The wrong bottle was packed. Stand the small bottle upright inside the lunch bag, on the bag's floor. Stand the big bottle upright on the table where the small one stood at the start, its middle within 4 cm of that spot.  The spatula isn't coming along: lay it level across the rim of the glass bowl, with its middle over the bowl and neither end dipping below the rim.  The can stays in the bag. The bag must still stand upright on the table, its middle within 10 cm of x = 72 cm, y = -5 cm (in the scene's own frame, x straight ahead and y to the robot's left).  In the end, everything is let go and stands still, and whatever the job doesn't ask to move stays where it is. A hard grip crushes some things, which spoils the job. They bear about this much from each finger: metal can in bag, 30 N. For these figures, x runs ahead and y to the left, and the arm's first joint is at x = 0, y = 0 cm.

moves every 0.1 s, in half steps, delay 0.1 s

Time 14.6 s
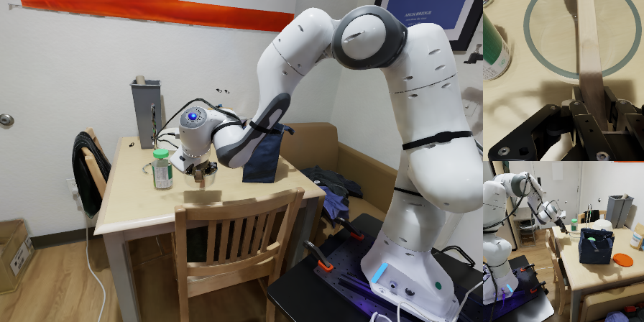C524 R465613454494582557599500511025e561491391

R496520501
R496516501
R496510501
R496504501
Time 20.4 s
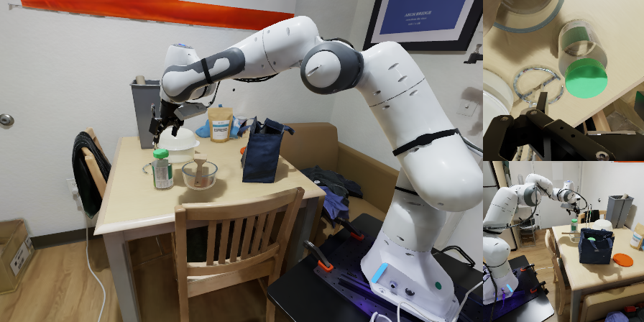C524 R430583468473595515453500412088e552505401

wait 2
R491526502
R485548504
R480564507
R483552508
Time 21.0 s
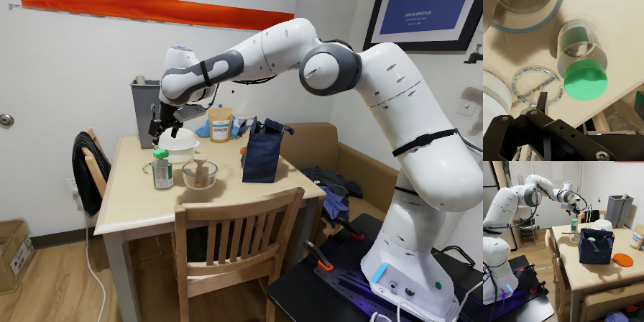C524 R429586468473595515453500412088e551506401

R482546509
R483534508
R485528506
R488526507
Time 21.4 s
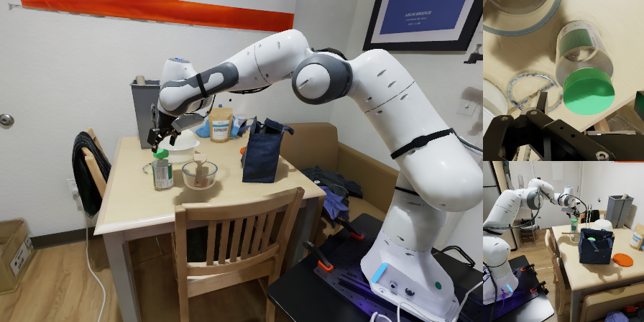C524 R427594469473595515453500412088e548511403

R489522506
R489520506
R491518504
R491518504
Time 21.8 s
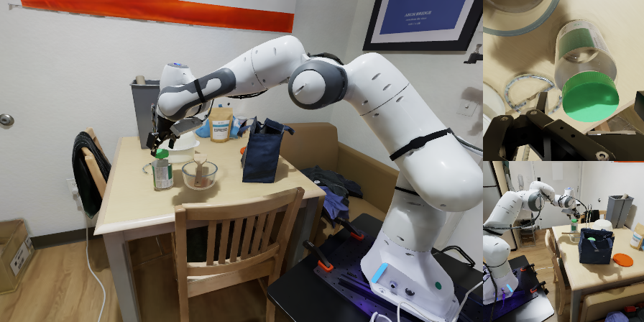C524 R426597469473595515453500412088e547514403

R491518504
R492512503
R495506504
hold
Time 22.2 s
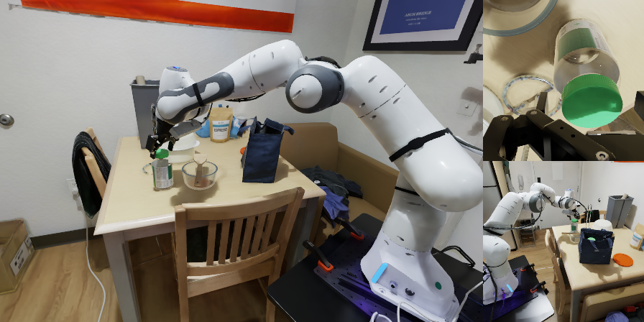C524 R425600469473595515453501412088e546516404

hold
hold
hold
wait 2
R501502502497500500460
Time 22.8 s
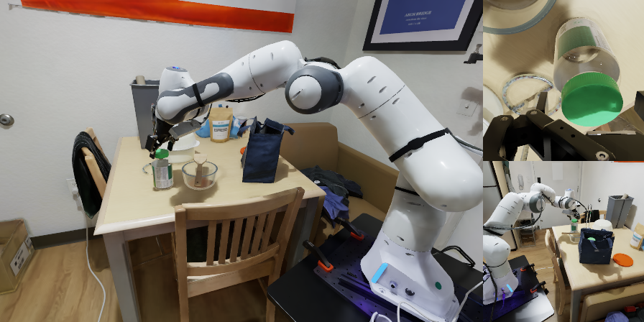C524 R424600470473595515453501412088e546516404

R501502502497500500460
R503500500497500500460
R502500499497500500460
R502500496497500500460
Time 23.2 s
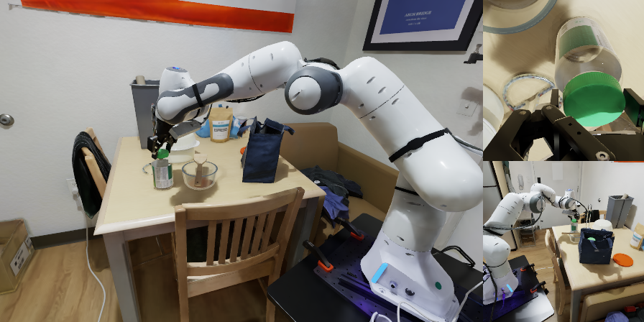C524 R424600470473595515453501412063e546517404

R501500494497500500460
R501500494497500500460
R501500494499500498460
R502500496
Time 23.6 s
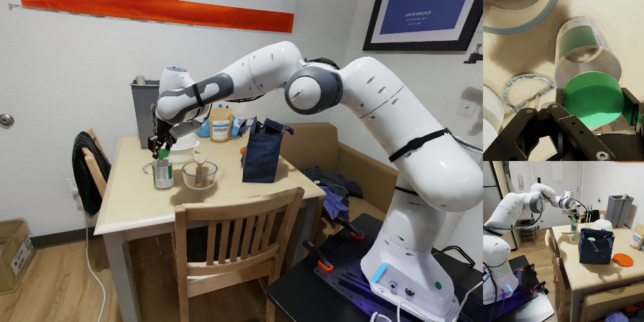C524 R425600470473595515453500412059e546517404

hold
hold
hold
R499480498
R499458498
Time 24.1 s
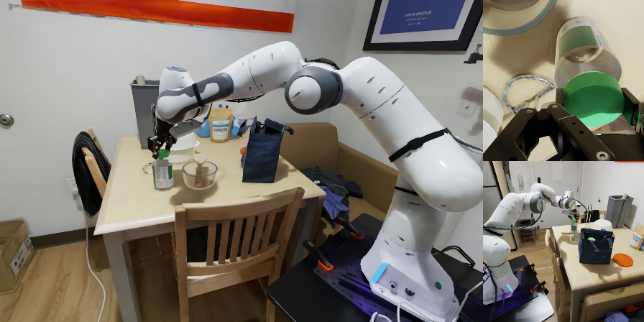C524 R425600470473595514453500412058e546517404

R512448479500498500490
R526446461501496502490
R546458438500494500490
R565472419502492499490
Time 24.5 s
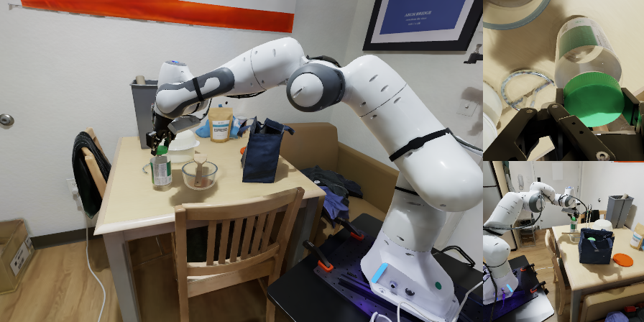C524 R424595468473595514453499412058e547514403

R574482412502492499490
R582488409503492500490
R585490414504492499490
R584490422504492499490
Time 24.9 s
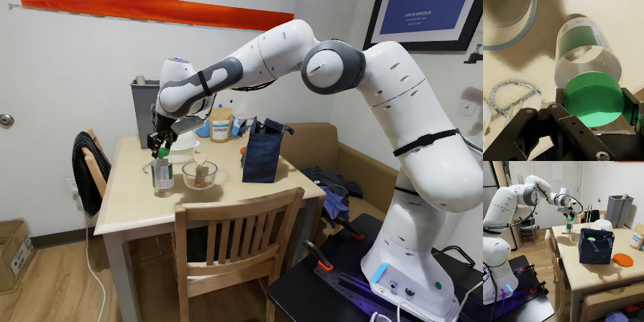C524 R428593458472595512456498410058e551505399

R575488437504494499490
R562500456506496501490
R550510473506496501490
R540518483506498501490
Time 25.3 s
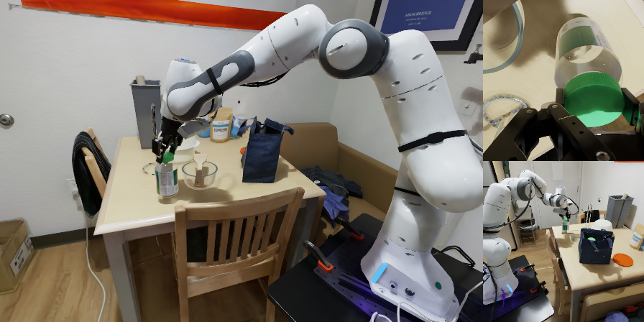C524 R436594447473596510458498409058e557496394

R532520489507498502490
R526516491507498502490
R522510493507498502490
R520506493507498502490
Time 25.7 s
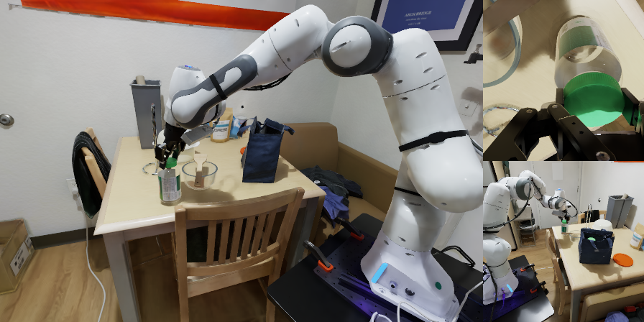C524 R439598446473596510459498409058e558495394

R518506494507498502490
R518504494507498502490
R518500497507498502490
R518500497506498501490
